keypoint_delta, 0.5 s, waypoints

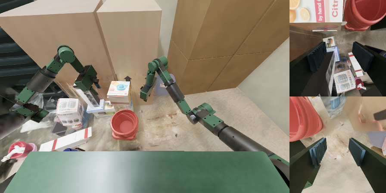R 13 580 447, -8 99 8, 46 -3 89, 47. L -332 507 456, 15 99 0, -2 1 -100, 54. Base. Camera 972, 0 79 62, 100 1 0

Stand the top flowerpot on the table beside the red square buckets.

R500500500502500504497500496 L500500500500500505500500496 B490522500
